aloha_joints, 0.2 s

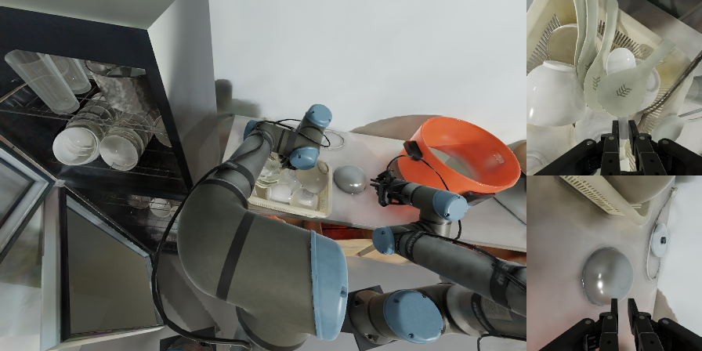R joints -94 -84 -151 9 89 -91, 431 -464 160, 71 -3 -71, 71 -4 71, 16. L joints -119 -121 -80 -62 101 -124, 582 -119 150, 20 13 -97, 97 8 21, 15. Camera 88 148 838, 53 -20 -82, -20 -97 10
[-2.083, -2.117, -1.404, -1.083, 1.755, -2.169, 0.18, -1.634, -1.467, -2.631, 0.156, 1.555, -1.583, 0.18]

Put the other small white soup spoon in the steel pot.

[-2.073, -2.100, -1.417, -1.060, 1.706, -2.166, 0.00, -1.634, -1.467, -2.631, 0.156, 1.555, -1.583, 0.18]
